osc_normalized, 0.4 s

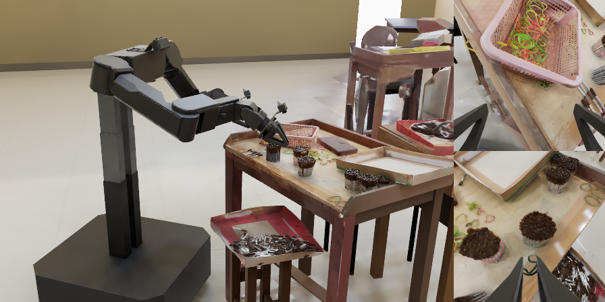R 598 -62 105, 79 6 -61, 9 -100 1, 15. L 368 224 65, 78 -3 -63, 27 -89 37, 99. Camera 998 -1725 695, -33 88 -34, 94 35 0

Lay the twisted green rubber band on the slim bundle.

[-0.200, 0.205, -0.015, -0.001, 0.001, 0.007, 0.80, 0.000, 0.000, 0.000, 0.000, 0.000, 0.000, -0.98]
